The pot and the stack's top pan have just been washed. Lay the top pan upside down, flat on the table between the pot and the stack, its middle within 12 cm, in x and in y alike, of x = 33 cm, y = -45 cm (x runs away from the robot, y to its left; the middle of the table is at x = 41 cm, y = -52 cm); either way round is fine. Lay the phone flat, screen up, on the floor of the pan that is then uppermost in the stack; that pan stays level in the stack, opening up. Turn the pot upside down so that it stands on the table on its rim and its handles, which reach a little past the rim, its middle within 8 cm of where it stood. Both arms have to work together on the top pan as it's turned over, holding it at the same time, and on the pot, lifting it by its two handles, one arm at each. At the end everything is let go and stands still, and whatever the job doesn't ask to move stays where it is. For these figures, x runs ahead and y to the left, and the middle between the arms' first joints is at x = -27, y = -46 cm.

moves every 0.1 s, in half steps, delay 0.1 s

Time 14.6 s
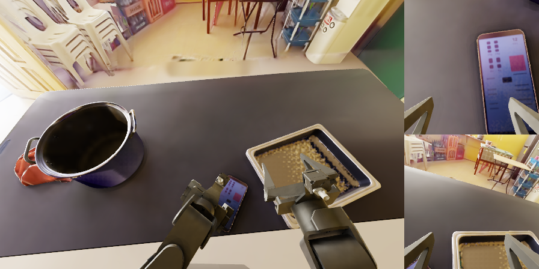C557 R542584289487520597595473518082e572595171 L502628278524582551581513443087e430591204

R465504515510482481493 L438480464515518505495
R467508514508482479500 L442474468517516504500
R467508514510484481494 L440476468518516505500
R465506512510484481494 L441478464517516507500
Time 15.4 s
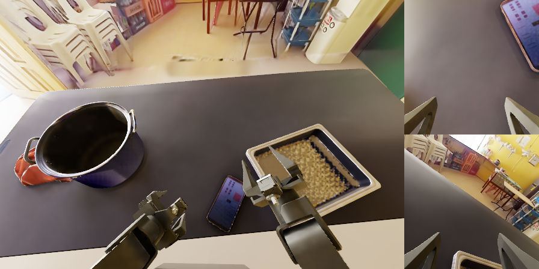C557 R528585293469511595578446532064e578592179 L475621271528572564565535432076e399582195

R465510512508484479494 L438478469517516507496
R468508512508482479494 L438478472517516507495
R469506514510484481500 L437480471515514508500e440460457
R469506514511484479494 L435478475516514510495e445458456
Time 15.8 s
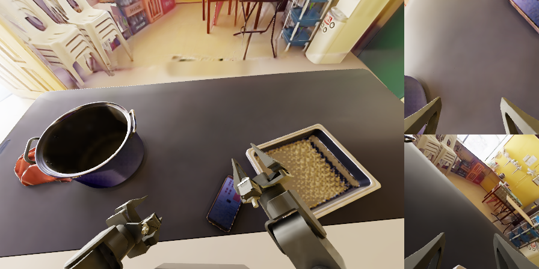C557 R521585294460509591567435536056e580591184 L462618268531566568554547430068e385573189

R465510512510484481494 L436476476517514507495
R468510512508484479500 L435478480515514508500
R469508514508484479494 L432480480515512511494
R469508514508482479494 L435478480516514510494
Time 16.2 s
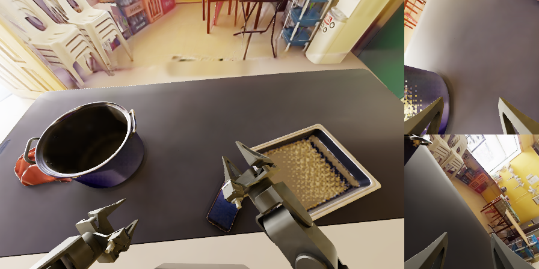C557 R514586296451508587554424537049e581589191 L448614265534560573544559432062e374563183

R469508514510484481500 L439480479515514508500
R469508514511484479495 L433480485516512512494
R468512512508484479494 L433480487518512511494
R471508512508484479500 L433486487515512511500
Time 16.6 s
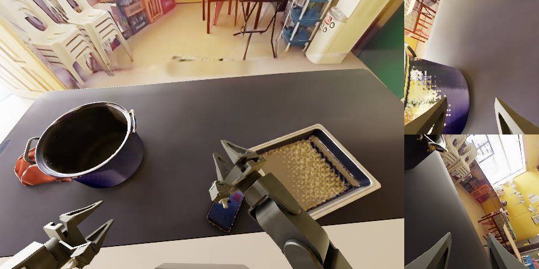C557 R507587298442508581539415536040e582586198 L435609264538552576532570436053e366551179

R471506512511484479500 L427490490515512514494
R471508512511484479500 L422492494515512514494
R471510512508486479500 L422494494513510515500
R472510514508486479500 L424494498513508515494
